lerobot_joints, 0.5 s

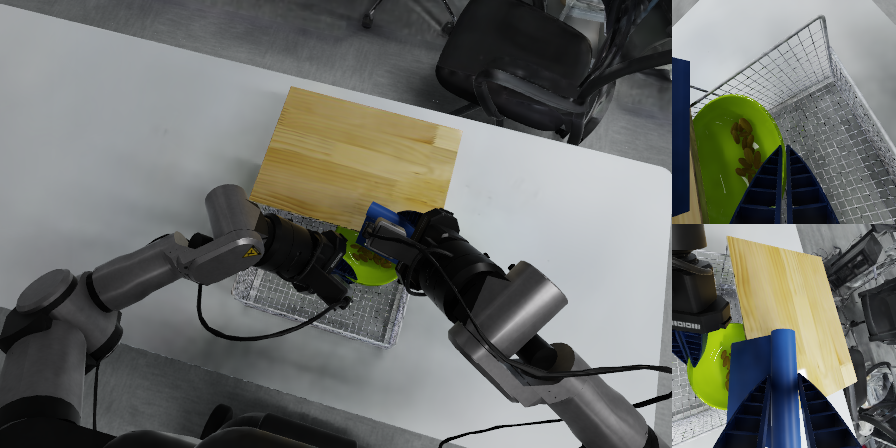R joints -43 -52 29 -126 128 -73 69, 440 -69 300, 51 46 -72, 86 -21 47, 26. L joints -39 38 -38 -100 -109 -65 -15, 364 -8 160, 6 -64 -77, -86 36 -36, 3. Camera 185 -32 1054, 29 8 -95, 27 -96 0
{"right_j1.pos": -43.4, "right_j2.pos": -52.3, "right_j3.pos": 28.9, "right_j4.pos": -125.9, "right_j5.pos": 127.9, "right_j6.pos": -72.9, "right_j7.pos": 68.5, "right_grip.pos": 26, "left_j1.pos": -38.6, "left_j2.pos": 38.3, "left_j3.pos": -37.9, "left_j4.pos": -100.1, "left_j5.pos": -108.9, "left_j6.pos": -65.1, "left_j7.pos": -15.2, "left_grip.pos": 3}

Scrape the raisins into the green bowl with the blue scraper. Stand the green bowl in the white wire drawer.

{"right_j1.pos": -49.6, "right_j2.pos": -59.8, "right_j3.pos": 22.2, "right_j4.pos": -93.6, "right_j5.pos": 91.7, "right_j6.pos": -72.8, "right_j7.pos": 25.0, "right_grip.pos": 0, "left_j1.pos": -38.6, "left_j2.pos": 38.3, "left_j3.pos": -37.9, "left_j4.pos": -100.1, "left_j5.pos": -108.8, "left_j6.pos": -65.1, "left_j7.pos": -15.2, "left_grip.pos": 0}
